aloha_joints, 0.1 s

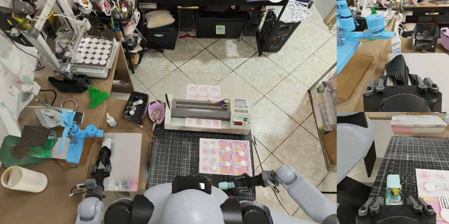R joints -135 13 63 109 30 24 -62, 167 -245 49, -7 81 -58, 100 7 -1, 34. L joints 136 -65 -66 -134 -44 9 -1, 279 410 109, 86 6 -50, 8 -100 0, 49. Camera -16 42 1273, 45 3 -89, 2 -100 -2
[2.382, -1.127, -1.153, -2.336, -0.772, 0.149, -0.021, 0.55, -2.365, 0.235, 1.093, 1.907, 0.524, 0.426, -1.083, 0.38]

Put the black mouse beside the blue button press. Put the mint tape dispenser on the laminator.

[2.392, -1.132, -1.165, -2.345, -0.780, 0.156, -0.018, 0.07, -2.369, 0.268, 1.136, 1.933, 0.532, 0.403, -1.124, 0.00]
